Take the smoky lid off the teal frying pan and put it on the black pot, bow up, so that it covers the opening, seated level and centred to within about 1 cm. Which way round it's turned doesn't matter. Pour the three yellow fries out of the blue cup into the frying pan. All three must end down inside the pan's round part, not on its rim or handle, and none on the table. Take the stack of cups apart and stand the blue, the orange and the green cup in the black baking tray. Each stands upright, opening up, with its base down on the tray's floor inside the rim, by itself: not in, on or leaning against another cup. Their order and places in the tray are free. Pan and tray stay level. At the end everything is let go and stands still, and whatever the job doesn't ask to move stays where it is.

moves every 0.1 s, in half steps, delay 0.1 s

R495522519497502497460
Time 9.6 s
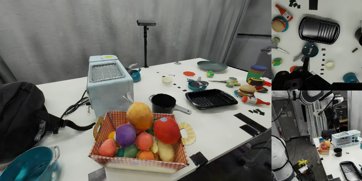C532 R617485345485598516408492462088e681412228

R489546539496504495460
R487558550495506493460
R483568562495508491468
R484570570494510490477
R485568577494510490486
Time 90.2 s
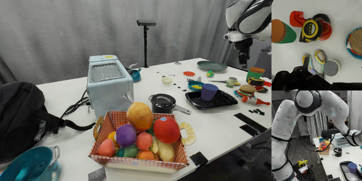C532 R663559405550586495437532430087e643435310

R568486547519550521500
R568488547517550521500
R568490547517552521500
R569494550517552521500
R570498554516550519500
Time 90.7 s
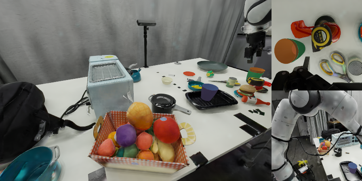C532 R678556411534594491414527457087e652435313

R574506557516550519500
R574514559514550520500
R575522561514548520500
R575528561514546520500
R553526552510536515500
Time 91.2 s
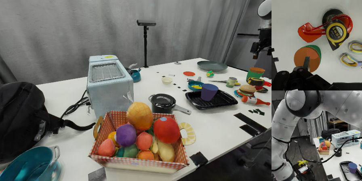C532 R695555418518598492402517488087e661439317

R551532555510534515500
R547534555510532513500
R547534555510530513500
R530528544506522510500
R517534538505518509500
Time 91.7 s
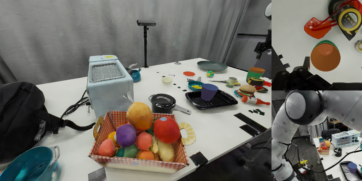C532 R707559423508600496401508510087e669445321

R504540533504516509500
R499542530503514507500
R498542529505514507500
R500538528504512505500
R499532526504510505500
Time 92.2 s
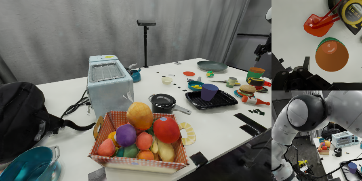C532 R710565425503600498402504519087e672449323

R499528524504508505500
R499526524504508505500
R498526522502508506500
R497524520501508504500
R495520521501506504500
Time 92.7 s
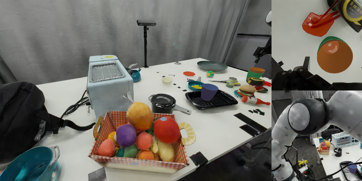C532 R711568426501600500403501524087e674452324

R493514520
R491512521
R490510519
R490510519
R493510516
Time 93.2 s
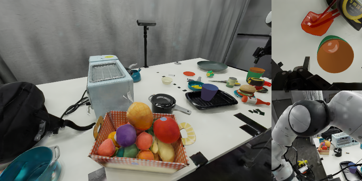C532 R711569427500600500403500526087e674453325

R495508510
R497504503
hold
R498496494
R500494494
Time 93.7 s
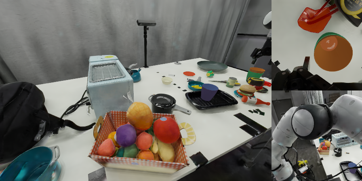C532 R711571429500600501403499526087e674456326

R500496494
R500496496
R500496496
R500496496
R499498496
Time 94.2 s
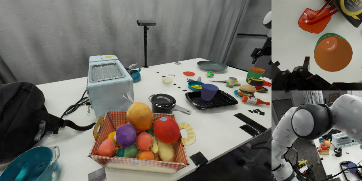C532 R711571429500600500403500526087e674456326

R499498496
R499498496
R499498496
R499498496
R500516500
R499530503
R500540504
R500546506
R500542511
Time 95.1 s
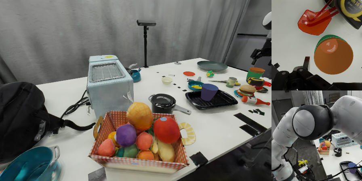C532 R710573428499600499404500526087e674457327

R502534516
R502530521
R502528523506498498500
R504528522506498498500
R504530522506498498500
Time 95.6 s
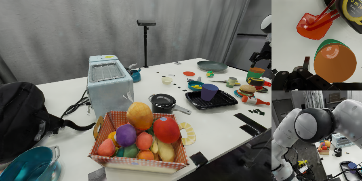C532 R710577427499600498404500526087e674459328

R504532522506498498500
R504528522506498500500
R502522523506498500500
R502516523506498500500
R502512523506498500500
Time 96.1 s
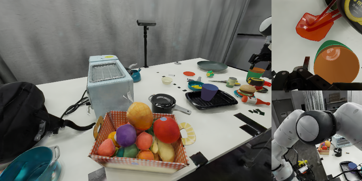C532 R710580427500600498404500526087e674460328

R502512523506498500500
R502512523
R503514518
R504510511
R505506507
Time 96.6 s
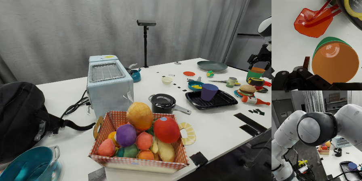C532 R710581429500600500403500526087e674462329

R505502502
hold
hold
R497496499
R497498497
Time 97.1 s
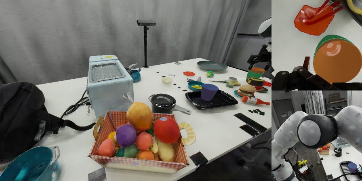C532 R711582430500600501403500526087e675463329

R497498497
R499498496
R499498496
R500498496
R500498496
R500498496498500501460
R499498496498500501460
R499498496498500501460
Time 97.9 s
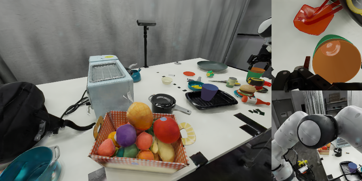C532 R711582430500600501403500526081e675463329

R500496496498500501460
R500480494498500501460
R499464492498500501460
R498434490
R499410487
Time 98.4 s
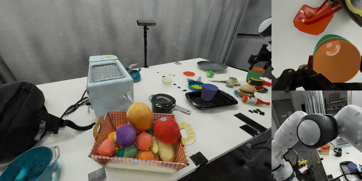C532 R710580431499600501403499525076e675462328

R498386484
R498372479
R481368469
R467372459
R442410445496500495490
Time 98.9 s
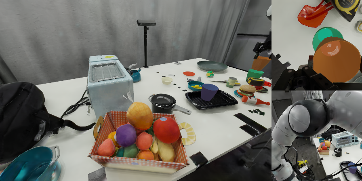C532 R710560431497600502403497526076e674452324

R424446437495500493490
R414476428495502493490
R438492440497504493490
R441498443499506492490
R442496445502506493490
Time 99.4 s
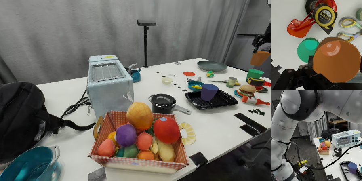C532 R696551424497600500403497523076e667440317

R433496443502506493490
R447492452502504493490
R443490452502504493490
R440490450503504492490
R430492446503504492490
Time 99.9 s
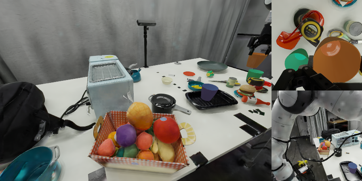C532 R683551417497600499403497524076e662433312

R444492455504504494490
R441492452502504495490
R439492453504506494490
R431492450504506494490
R443492458504504494490
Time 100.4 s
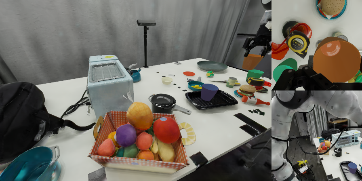C532 R670552410497600499403498524076e658428307

R438490456504504494490
R435490454504504494490
R427492451504504494490
R442492460505504496490
R439492459505504496490
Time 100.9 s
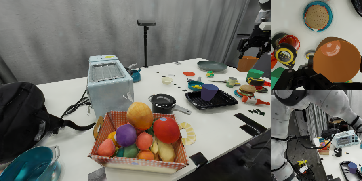C532 R657552403498600498403499524076e654424302

R438492457505504496490
R429492455505504496490
R442490462505504496490
R440490461505504496490
R437490460505504496490
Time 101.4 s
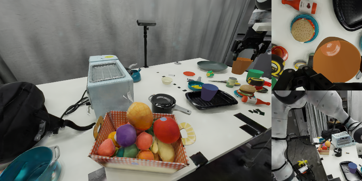C532 R643552396498600498403499524076e652422298

R427492456505504496490
R443492464505504496490
R439492464505504496490
R438492462507504495490
R428492457507504495490
